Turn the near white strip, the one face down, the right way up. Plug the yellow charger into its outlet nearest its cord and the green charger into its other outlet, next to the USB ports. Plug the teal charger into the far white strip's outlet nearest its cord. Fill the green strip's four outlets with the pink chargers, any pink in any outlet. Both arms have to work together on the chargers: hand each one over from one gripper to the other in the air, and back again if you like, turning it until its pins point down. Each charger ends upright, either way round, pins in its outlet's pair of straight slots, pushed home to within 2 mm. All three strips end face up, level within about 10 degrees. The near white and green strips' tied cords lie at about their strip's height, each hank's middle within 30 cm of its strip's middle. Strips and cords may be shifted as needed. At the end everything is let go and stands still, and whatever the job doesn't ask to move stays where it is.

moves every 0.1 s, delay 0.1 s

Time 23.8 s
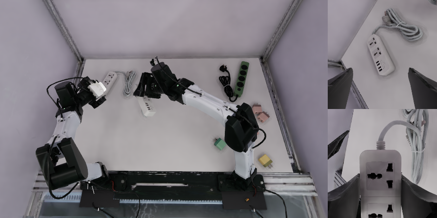C560 R468686380432556548573561531049 L418691395547534581558557442076

R509534493509500466490 L481529534474480489500
R510538493509501465490 L481530533474479489500
R511539492509501464490 L482531532474479489500
R513538492509501464490 L483532531474480489500
R513534492509501465490 L485533527474480489500
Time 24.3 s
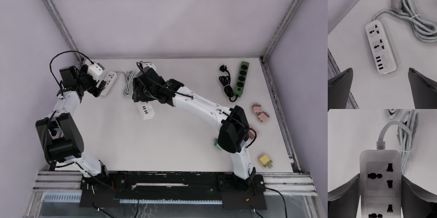C560 R467688378450564558586534537049 L412698410535550579575536444076

R514532493510502465490 L486535524473480490500
R516529495507502471490 L489539515474481490500
R517526497504501477490 L493540509475482491500
R518524498501501482490 L496538501478485492500
R516521500500501485490 L498534496481487493500
